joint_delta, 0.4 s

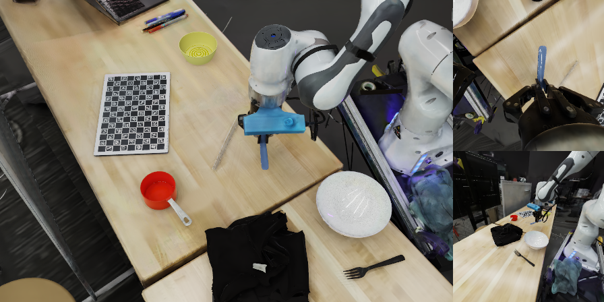R joints 17 -8 -30 -155 -9 147 99, 394 -81 70, -1 0 -100, 97 -25 -1, 15. Camera 681 569 1030, -16 -55 -82, -96 28 0

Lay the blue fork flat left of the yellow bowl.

R496541446545535501235485
